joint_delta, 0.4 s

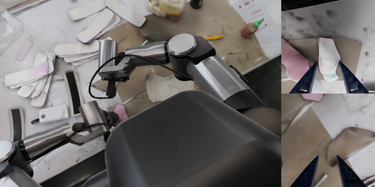R joints -72 -19 78 -62 110 -71 6, 387 -11 43, 0 0 -100, 56 83 0, 42. L joints -57 46 -89 -115 -132 -69 6, 228 127 16, 0 0 -100, 11 99 0, 51. Camera 138 -11 905, 15 -8 -99, -46 -89 0

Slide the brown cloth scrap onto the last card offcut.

R517538506588500535453501 L454545506434558475571501
